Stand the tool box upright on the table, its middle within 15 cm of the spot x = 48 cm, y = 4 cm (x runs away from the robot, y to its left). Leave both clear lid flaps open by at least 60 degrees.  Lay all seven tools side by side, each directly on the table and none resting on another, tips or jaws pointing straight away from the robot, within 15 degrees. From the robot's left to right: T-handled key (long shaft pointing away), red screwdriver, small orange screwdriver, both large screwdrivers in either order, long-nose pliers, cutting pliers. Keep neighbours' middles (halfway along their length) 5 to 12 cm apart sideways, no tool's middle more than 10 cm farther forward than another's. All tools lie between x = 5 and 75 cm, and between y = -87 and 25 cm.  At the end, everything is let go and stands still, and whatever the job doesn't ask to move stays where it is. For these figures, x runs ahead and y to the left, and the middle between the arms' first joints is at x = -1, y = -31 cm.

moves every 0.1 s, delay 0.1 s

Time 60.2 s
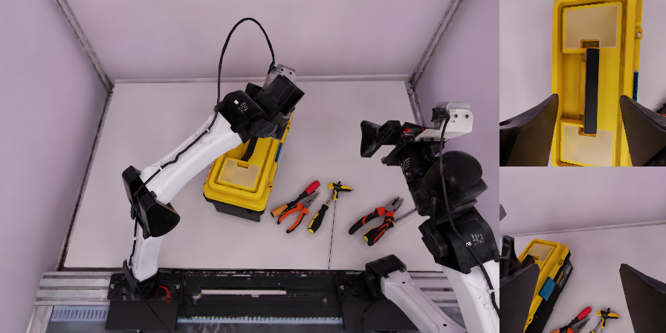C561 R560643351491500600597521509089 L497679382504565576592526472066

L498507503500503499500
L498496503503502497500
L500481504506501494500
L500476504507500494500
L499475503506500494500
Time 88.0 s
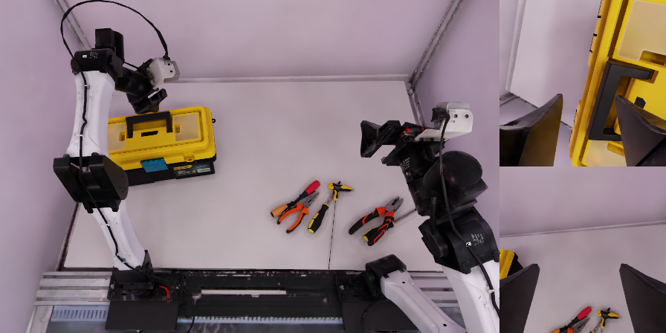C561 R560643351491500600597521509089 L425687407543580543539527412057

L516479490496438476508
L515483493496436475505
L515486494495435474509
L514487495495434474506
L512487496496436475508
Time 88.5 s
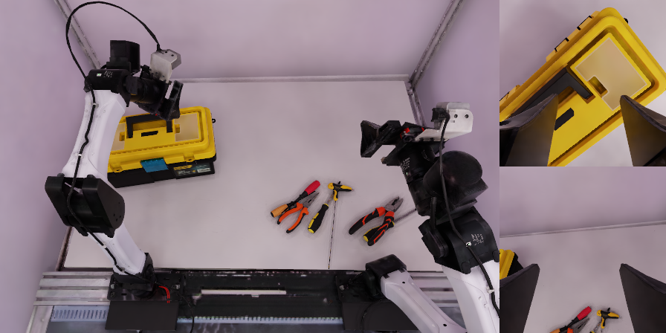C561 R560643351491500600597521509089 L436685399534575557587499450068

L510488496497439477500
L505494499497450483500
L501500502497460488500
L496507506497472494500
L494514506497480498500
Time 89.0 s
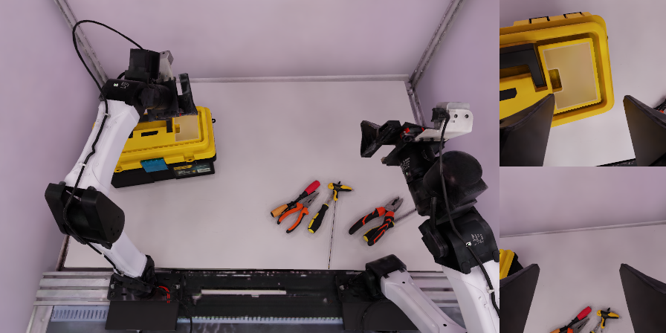C561 R560643351491500600597521509089 L444686395521576562597474499074

L494517507497487500500
L495520508496490502500
L495518509497492503500
L495515508498493503500
L494509507500493503500
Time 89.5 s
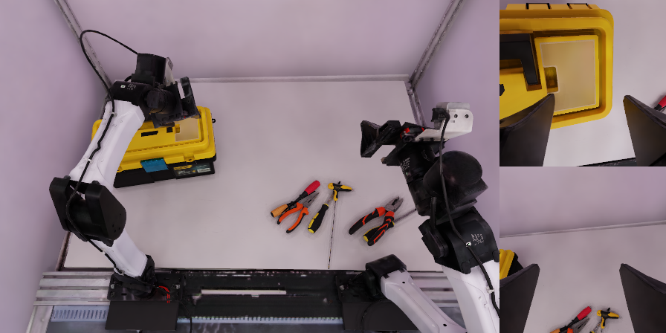C561 R560643351491500600597521509089 L445692395519579558595471508074

L493504506501493503500
L493501507502493503500
L493501506501493503500
L493501506501493503500
L493501505501493504500
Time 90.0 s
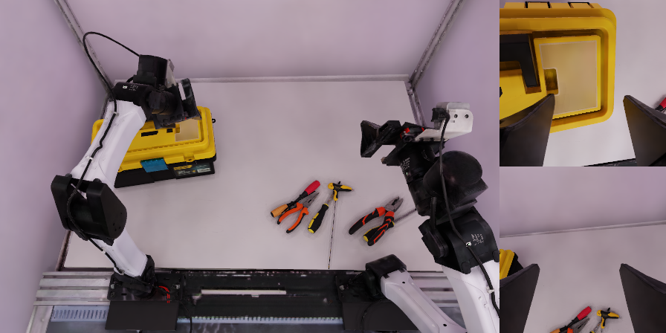C561 R560643351491500600597521509089 L445694395519580557595471509074

L493501505501493504500
L493501505501493504500
L492501506501493504500
L492501506501493504500
L492501506501493504500
L492501506501493504500
L492501506501493504500
L492501505501494503500
L492499505502495503500
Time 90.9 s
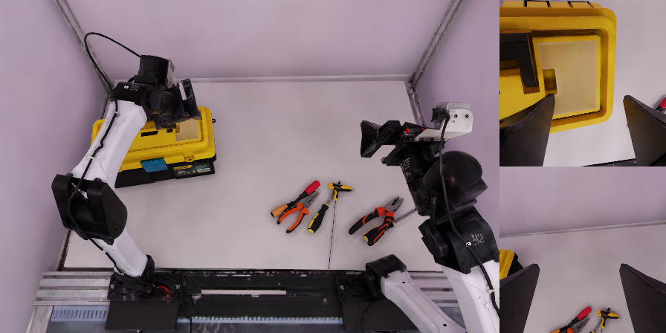C561 R560643351491500600597521509089 L445694395518580557595471510074

L494498504502496503500
L494497503502497502500
L495498503501497502500
L495498503501498502500
L495498502501498502500
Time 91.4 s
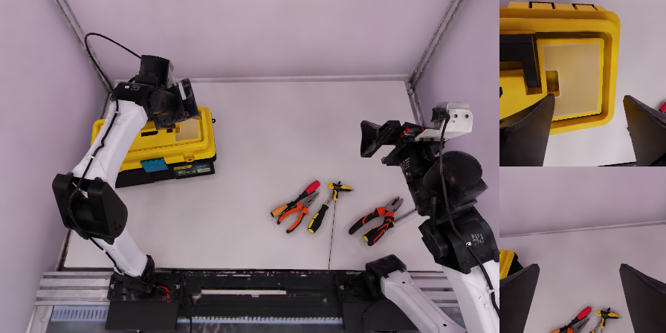C561 R560643351491500600597521509089 L445695396516580558595472512074

L495497502502498502500
L495497502502498502500
L495497502502498502500
L495497502502498502500
L495497502501498502500
L496497501
L497497501
L498497501
L498497501
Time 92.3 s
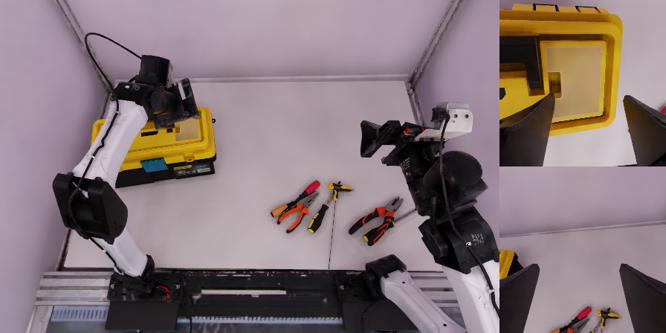C561 R560643351491500600597521509089 L444695396515580558595473513074

L498497501
L498497500
L498497500
L498497500
L498497500
L498497500
L498497500
L499497500
L499497500
L499497500
L500497500
L500499501
L501502502501499500500
L502506503
L504510505502499500500
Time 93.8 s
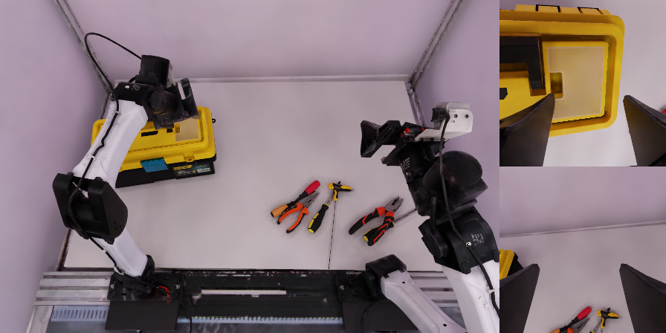C561 R560643351491500600597521509089 L444695396514580559595474514074

L505514504
L505518503
L505516503
L505515503
L505516503
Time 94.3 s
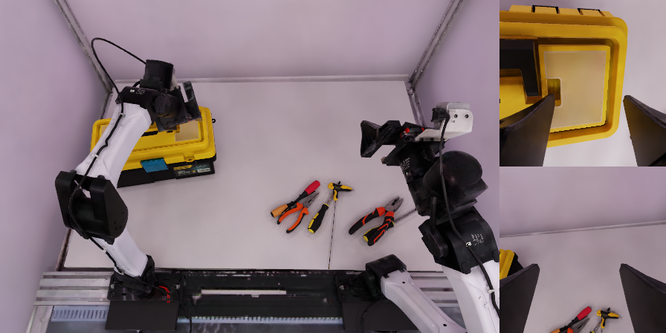C561 R560643351491500600597521509089 L445699397513579559595474514074

L506518502
L507516502
L507513502
L508508502
L509507502
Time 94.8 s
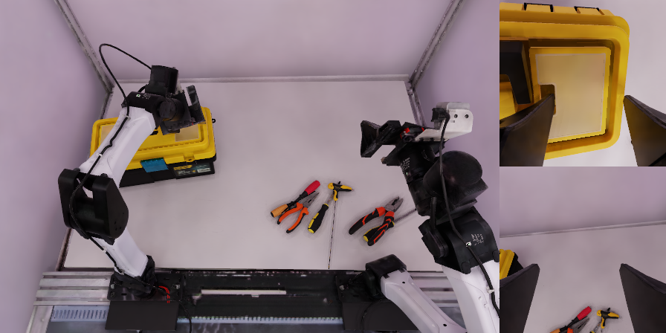C561 R560643351491500600597521509089 L447703398513579560595474514074

L508503502
L509500502
L510495502
L510488503
L510483503
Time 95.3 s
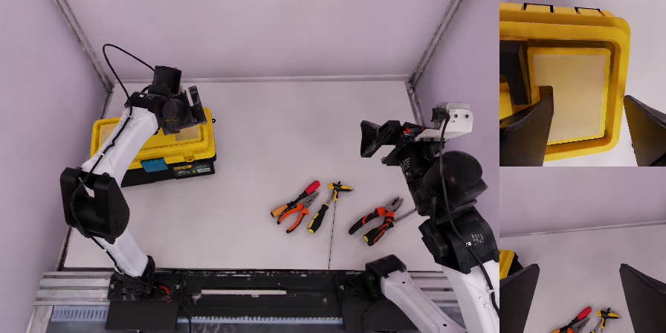C561 R560643351491500600597521509089 L447703398510579560596476516074

L511480503
L512479503501501498500
L512481502
L512482501500501498500
L512483500
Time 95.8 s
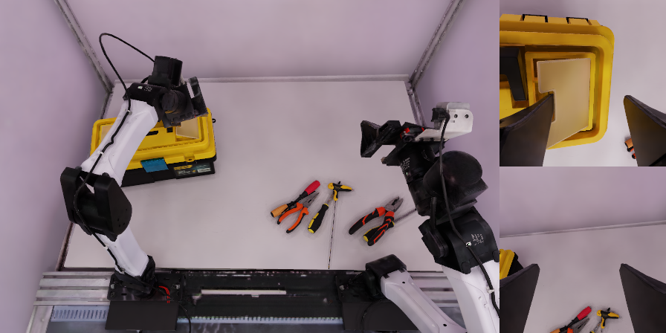C561 R560643351491500600597521509089 L449696400511578562596475515074

L516483500501500499500
L519484500501500500500
L524485501502499501500
L525486501502499501500
L525486502503498501500
